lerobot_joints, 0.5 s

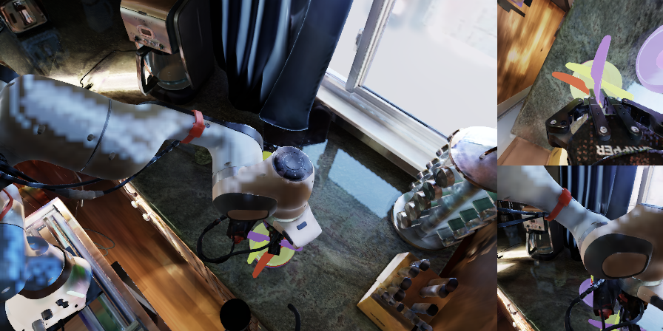R joints -21 11 -17 -119 4 130 15, 451 -352 102, -2 0 -100, 83 56 -2, 16. Camera 198 -519 921, 37 38 -85, 72 -69 0
{"j1.pos": -20.9, "j2.pos": 11.3, "j3.pos": -17.4, "j4.pos": -119.4, "j5.pos": 3.9, "j6.pos": 129.8, "j7.pos": 15.0, "grip.pos": 18}

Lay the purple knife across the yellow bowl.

{"j1.pos": -21.3, "j2.pos": 12.3, "j3.pos": -17.1, "j4.pos": -120.7, "j5.pos": 5.8, "j6.pos": 132.8, "j7.pos": 13.9, "grip.pos": 4}
